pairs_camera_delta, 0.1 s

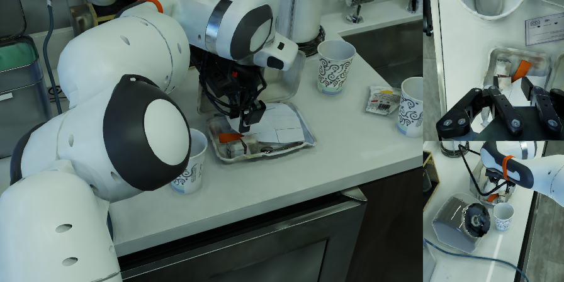R 57 -41 1173, -6 72 69, -41 -65 64, 42. Camera 859, 0 -74 -68

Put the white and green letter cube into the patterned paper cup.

position x=-3 y=+0 z=-3 rotation rx=-1.8 ry=+6.0 rz=+2.0 grip=+1
